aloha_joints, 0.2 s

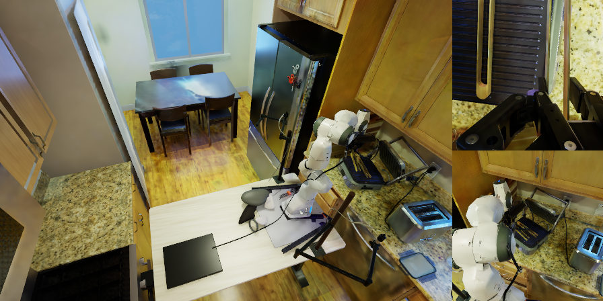R joints 3 -7 20 -128 -7 121 -50, 473 173 238, 4 -13 -99, -97 24 -7, 25. Camera -834 -745 1411, 23 70 -67, 95 -31 0
[0.053, -0.122, 0.348, -2.235, -0.118, 2.120, -0.873, 0.29]

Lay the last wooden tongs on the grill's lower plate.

[0.050, 0.186, 0.351, -2.035, -0.383, 2.036, -0.648, 0.00]
